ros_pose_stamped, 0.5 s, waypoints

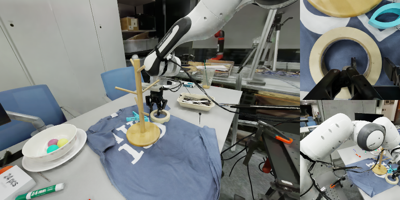R 687 -123 21, -1 26 -97, 99 -11 -4, 49. Camera 394 410 414, 46 -76 -45, -87 -50 -5
pose: {position: {x: 0.6873, y: -0.1234, z: 0.0211}, orientation: {x: -0.740, y: -0.659, z: -0.084, w: 0.099}}
gripper: {position: 0.0495}

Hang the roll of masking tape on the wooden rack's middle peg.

pose: {position: {x: 0.6942, y: -0.1204, z: 0.0190}, orientation: {x: -0.744, y: -0.655, z: -0.098, w: 0.096}}
gripper: {position: 0.0459}
